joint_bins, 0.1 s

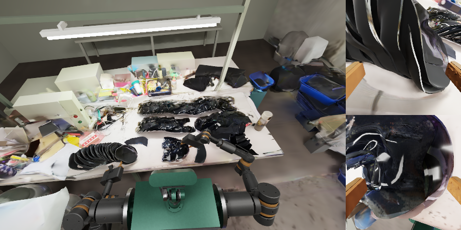R joints 150 -79 24 84 63 -73 -109, 499 -111 82, 14 48 -87, -11 -86 -49, 72. L joints -43 -100 106 -144 23 29 -24, 358 430 90, 94 1 -35, 13 -94 33, 72. Camera -128 -4 1213, 65 -1 -76, -4 -100 -2

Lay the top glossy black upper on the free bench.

127 126 128 125 129 131 126 252 128 128 128 128 128 128 128 254
